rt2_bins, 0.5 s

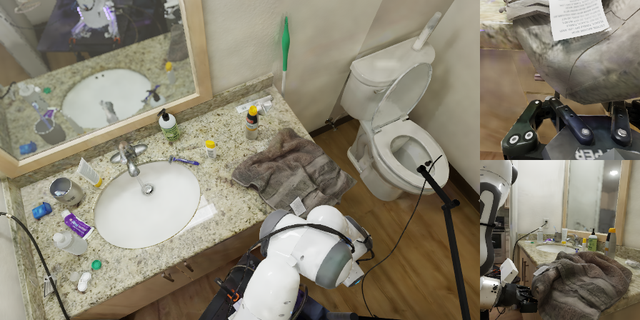R 534 96 -91, 40 84 -38, 91 -42 2, 64. Camera 79 71 1151, 37 26 -89, 58 -81 0

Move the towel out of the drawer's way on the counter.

0 128 128 170 128 127 128 66
